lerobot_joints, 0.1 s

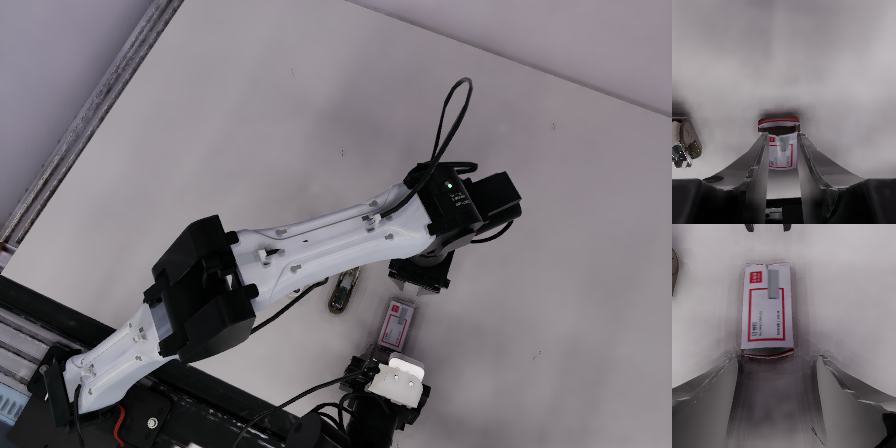R joints 76 100 32 13 64 50, 209 -50 22, 94 3 -35, 4 -100 4, 57. L joints -44 140 126 -72 1 -47, 323 -37 51, 6 -6 -100, 6 -100 7, 16. Camera 143 11 759, 29 12 -95, 40 -92 1
{"right_j1.pos": 75.7, "right_j2.pos": 100.3, "right_j3.pos": 32.3, "right_j4.pos": 13.2, "right_j5.pos": 64.4, "right_j6.pos": 49.8, "right_grip.pos": 61, "left_j1.pos": -43.6, "left_j2.pos": 139.6, "left_j3.pos": 125.9, "left_j4.pos": -71.9, "left_j5.pos": 0.6, "left_j6.pos": -46.8, "left_grip.pos": 17}

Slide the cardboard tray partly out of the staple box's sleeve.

{"right_j1.pos": 74.0, "right_j2.pos": 101.4, "right_j3.pos": 32.6, "right_j4.pos": 18.3, "right_j5.pos": 62.7, "right_j6.pos": 46.3, "right_grip.pos": 62, "left_j1.pos": -43.6, "left_j2.pos": 139.8, "left_j3.pos": 125.8, "left_j4.pos": -72.0, "left_j5.pos": 0.8, "left_j6.pos": -46.7, "left_grip.pos": 17}
